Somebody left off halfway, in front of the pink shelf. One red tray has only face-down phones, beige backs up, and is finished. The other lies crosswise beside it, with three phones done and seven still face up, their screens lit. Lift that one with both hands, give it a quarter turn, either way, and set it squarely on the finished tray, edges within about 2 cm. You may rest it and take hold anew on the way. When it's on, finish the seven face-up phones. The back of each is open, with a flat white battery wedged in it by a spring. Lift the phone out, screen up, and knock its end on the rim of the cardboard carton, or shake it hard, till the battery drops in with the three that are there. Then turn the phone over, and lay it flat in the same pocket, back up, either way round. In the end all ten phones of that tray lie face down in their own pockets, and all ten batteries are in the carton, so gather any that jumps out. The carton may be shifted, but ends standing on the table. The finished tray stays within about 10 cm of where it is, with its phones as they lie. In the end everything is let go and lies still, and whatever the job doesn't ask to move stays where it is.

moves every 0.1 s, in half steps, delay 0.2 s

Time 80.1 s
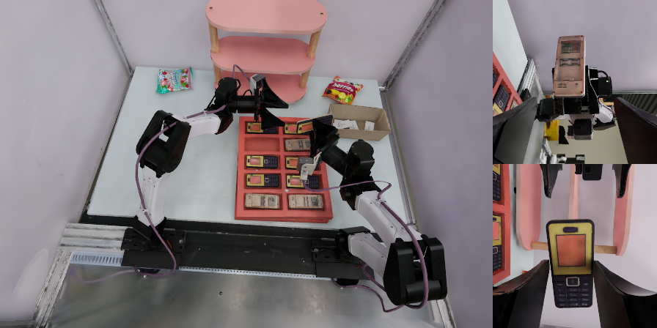C562 R552679378433507574497400506049 L535677388600499497499400501086

R475478483510486507490 L523480479500506498500
R479486485508488506490 L521480483
R485488491506492504490 L519480485
R494488496504496502490 L515478489502502496500
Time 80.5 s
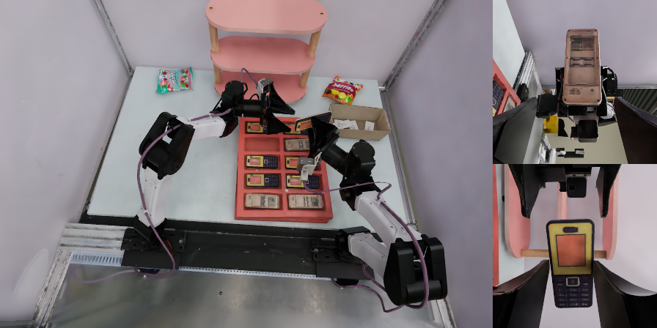C562 R549676377429502570499400503049 L538677383600499493500400502086

R498492500 L513478489
R500496502 L513478489502502496500
R502496502 L515478487502504496500
L513478487
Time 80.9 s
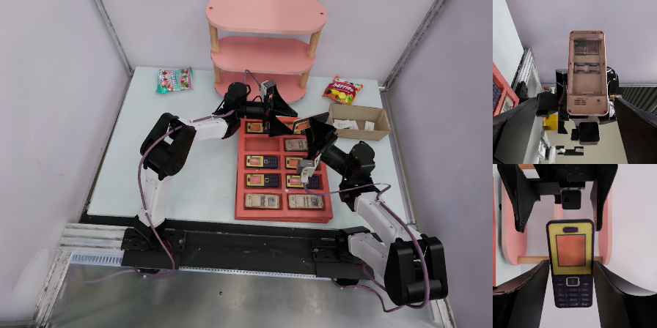C562 R548675376427500569500400501049 L540678382600499491500400502086

R502498502 L512478493
L508478498
L506478500
L506478500
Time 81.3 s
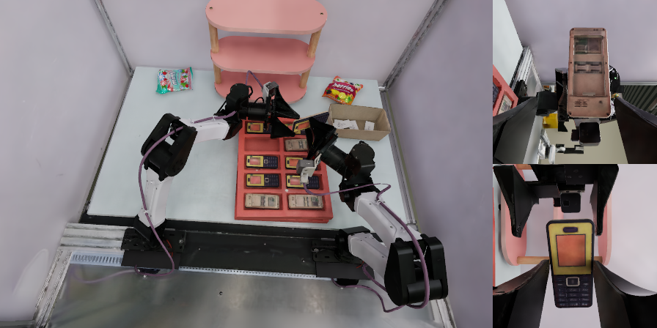C562 R548675376427500569500400501049 L541678380599499490500400502086

L506478500
L506480500
L504486500
L502492500
R500494502 L500496502
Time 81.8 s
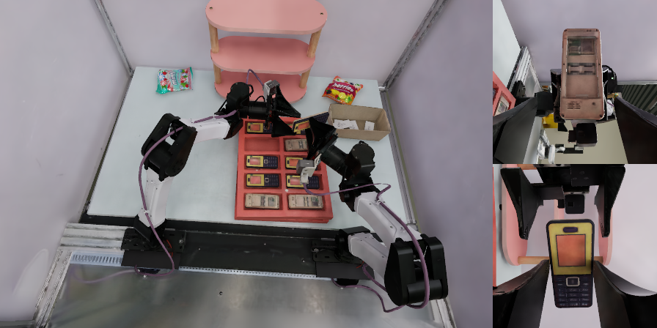C562 R548676376427501569500400501049 L542675380599498489498400502086

R500494502
R500492502
R500494502
R502494502
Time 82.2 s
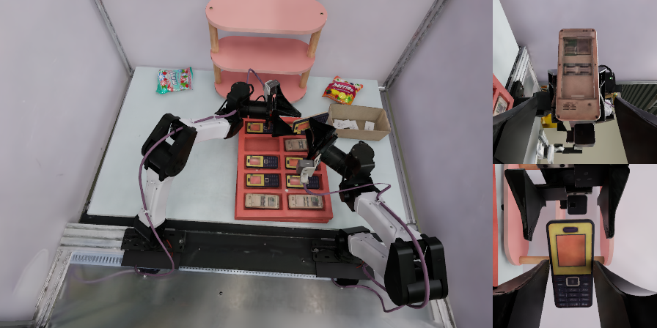C562 R548676376427501569500400502049 L542675380599498489498400502086

hold
hold
hold
hold
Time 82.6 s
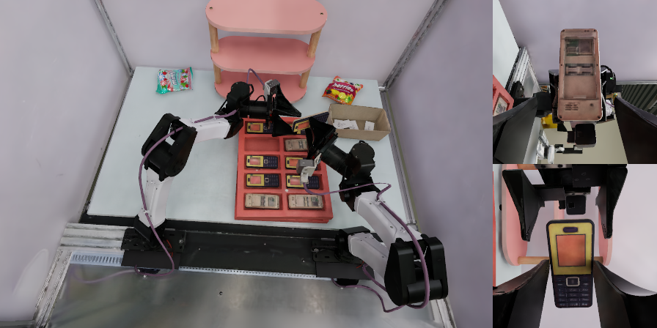C562 R548675376427501569500400501049 L542675380599498490498400502086

hold
L500502500500500500460
L500500500500500500460
L500502500500500500460
